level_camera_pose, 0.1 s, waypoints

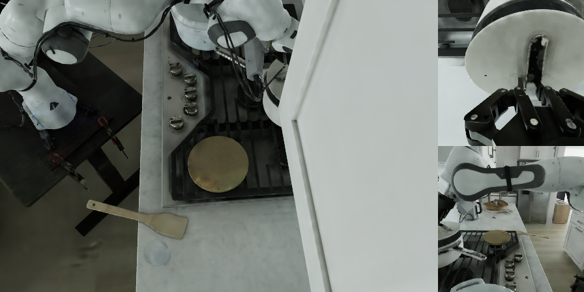R 232 776 622, 52 86 0, -3 2 100, 21. Camera 983, -1 89 46, 100 1 0
R558694406552586500497502600021

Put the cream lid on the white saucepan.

R557699405553585500497502600000
